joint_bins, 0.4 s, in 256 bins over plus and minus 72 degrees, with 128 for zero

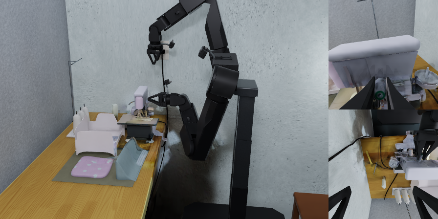R joints 17 172 2 -108 7 1 -54, 366 -241 366, 0 1 -100, 1 100 1, 99. L joints 16 10 -66 101 -47 50 -62, 370 -93 193, 100 -1 -2, -1 -99 -16, 17. Camera 40 1715 805, 13 -93 -34, -99 -14 0

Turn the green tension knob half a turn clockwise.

128 128 128 128 128 128 128 253 135 118 126 138 125 96 116 33
